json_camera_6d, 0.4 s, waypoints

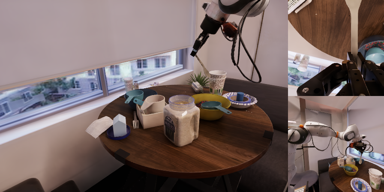R 234 -201 800, -32 68 66, -52 46 -72, 10. Camera 393, -7 -92 -38
{"arm": {"position": [0.234, -0.201, 0.800], "rotation": [0.795, 0.570, -0.208, -0.518, 0.460, -0.721], "gripper": 0.010}}

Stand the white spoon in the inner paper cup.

{"arm": {"position": [0.333, -0.268, 0.847], "rotation": [0.435, 0.865, -0.251, -0.846, 0.297, -0.443], "gripper": 0.000}}
